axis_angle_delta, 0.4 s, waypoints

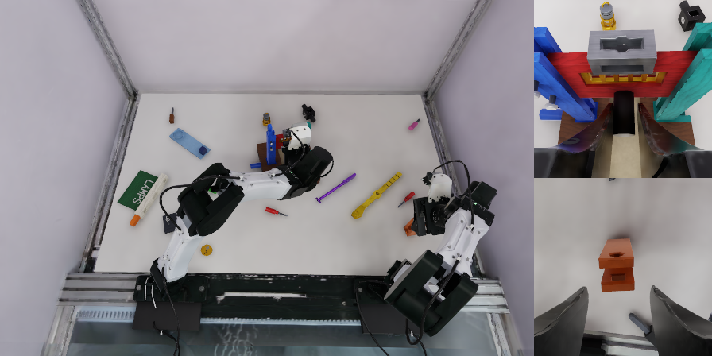R 174 -406 95, 50 8 -87, 17 -99 1, 55. L 409 -29 122, 94 21 -26, 21 -98 -1, 18. Camera -185 27 990, 49 1 -87, 1 -100 -1

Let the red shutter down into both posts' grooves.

right position: 0.0 0.0 0.0; rotation: -0.44 -0.82 0.38 0.3; gripper: 5.5
left position: 0.0 -0.2 -1.4; rotation: -0.82 -0.50 -0.27 0.9; gripper: 0.0
